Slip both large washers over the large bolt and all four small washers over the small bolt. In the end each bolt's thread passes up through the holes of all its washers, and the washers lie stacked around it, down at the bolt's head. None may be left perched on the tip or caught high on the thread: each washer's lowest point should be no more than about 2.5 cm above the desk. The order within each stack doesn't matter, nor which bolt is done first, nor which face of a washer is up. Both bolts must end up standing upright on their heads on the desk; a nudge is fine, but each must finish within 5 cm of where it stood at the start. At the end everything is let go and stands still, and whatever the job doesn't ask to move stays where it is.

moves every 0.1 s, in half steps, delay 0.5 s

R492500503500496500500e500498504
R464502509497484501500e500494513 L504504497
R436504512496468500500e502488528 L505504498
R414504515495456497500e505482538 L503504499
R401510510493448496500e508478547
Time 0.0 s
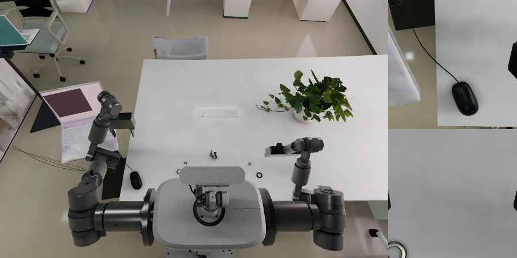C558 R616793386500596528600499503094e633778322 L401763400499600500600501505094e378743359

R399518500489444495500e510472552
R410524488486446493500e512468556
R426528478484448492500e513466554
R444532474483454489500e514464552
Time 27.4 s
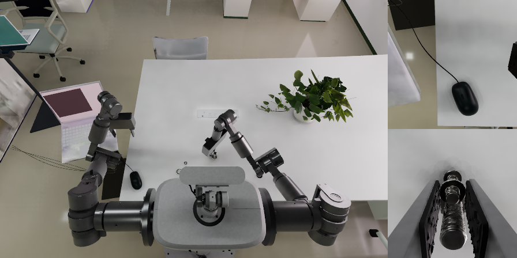C558 R525801393495600502564501577018e583759352 L401763400499600500600501504094e378743359

R501512498
R500506500502500501516
R500502500502500501516
R500500500500500500509
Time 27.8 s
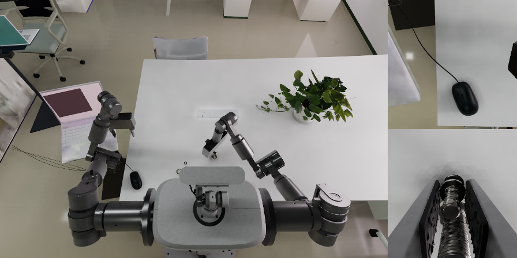C558 R525806393493600502565503576018e585761350 L401763400499600500600501504094e378743359

hold
hold
hold
R500476500
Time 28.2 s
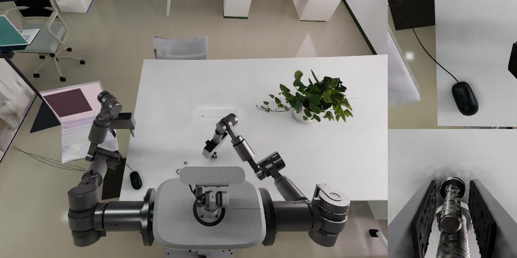C558 R525808393492600502565504576023e586762349 L401763400499600500600501504094e378743359

R500452500
R502442501
R500442500
R481446493
R466450483
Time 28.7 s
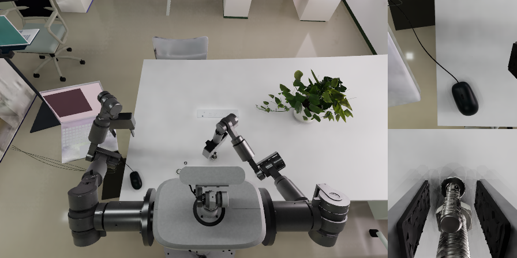C558 R525808393492600502565504576033e586762349 L401763400499600500600501504094e378743359

R475470487
R493490496
hold
hold
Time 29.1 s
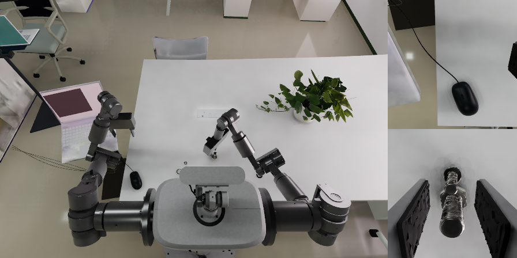C558 R526798393492600502564504576033e584759353 L401763400499600500600501504094e378743359

hold
hold
R487504495e494498499
R454516481498502499500e479492501
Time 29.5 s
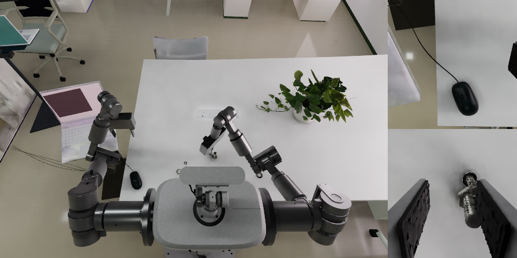C558 R521791390492600502564504577033e579755354 L401763400499600500600501504094e378743359

R415532464497504496500e462482501
R392544447496506494500e448474501
R391554440496508494500e443470498
R402558441499512493500e444470496
R422556449502514492500e447472493
R444544465502512492500e458476494
R469528482503508495500e474484498
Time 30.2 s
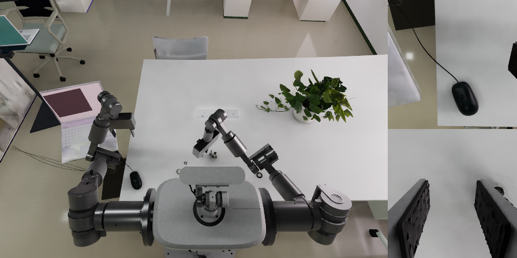C558 R509796386494600500567504574033e574753354 L401763400499600500600501504094e378743359

R488510494e491494500
hold
hold
hold
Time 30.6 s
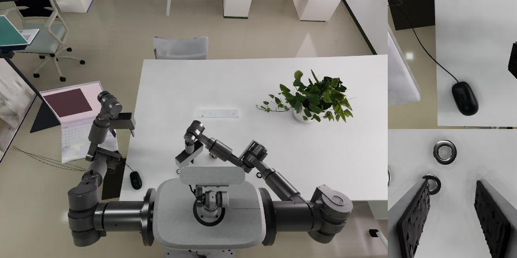C558 R491808375499600500574501567033e564747353 L401763400499600500600501504094e378743359

hold
R500502500
R501504498
R502504496
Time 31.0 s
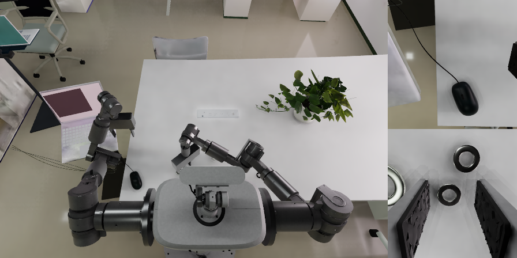C558 R488810373501600501576499565033e561746353 L401763400499600500600501504094e378743359

R501504498
R501504498e497512487
R501504498e496512487
R499504497
R501502498
R501504498
R501504498e496512487
R501504498e497512485
